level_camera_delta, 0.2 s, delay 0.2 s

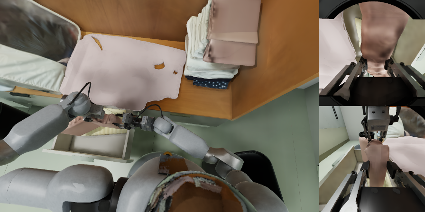R -262 904 210, -95 25 17, 18 -1 98, 44. L -380 917 228, -16 99 5, -15 2 -99, 35. Camera 1280, 0 95 30, 100 0 0

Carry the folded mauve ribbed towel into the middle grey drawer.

R500545504498499501456 L499542505499500501465
